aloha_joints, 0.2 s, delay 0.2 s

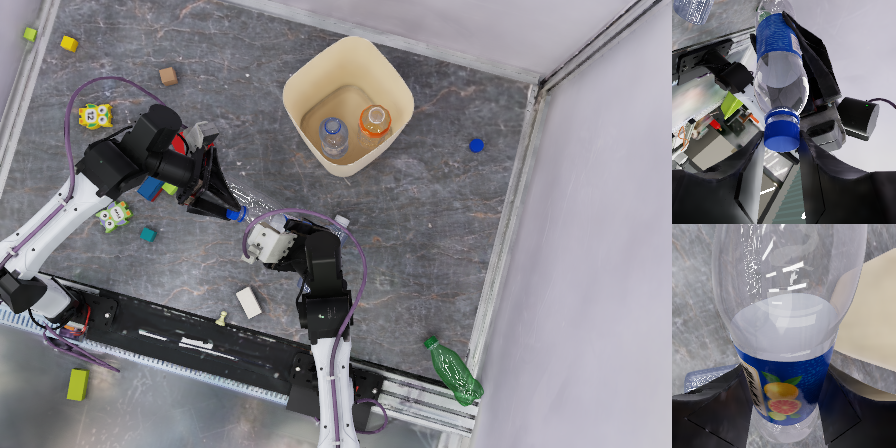R joints 20 68 59 -38 -26 -52, 283 -147 197, 43 63 -65, 90 -25 35, 47. L joints -28 104 99 -50 52 -75, 290 -27 284, -7 -87 -50, 53 -45 72, 29. Camera 245 -237 1382, 6 2 -100, 27 -96 0
[-0.495, 1.818, 1.725, -0.870, 0.912, -1.312, 0.34, 0.341, 1.183, 1.036, -0.666, -0.458, -0.913, 0.55]

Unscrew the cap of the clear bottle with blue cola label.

[-0.453, 1.775, 1.755, -0.985, 0.921, -1.268, 0.00, 0.336, 1.185, 1.038, -0.682, -0.457, -0.910, 0.03]
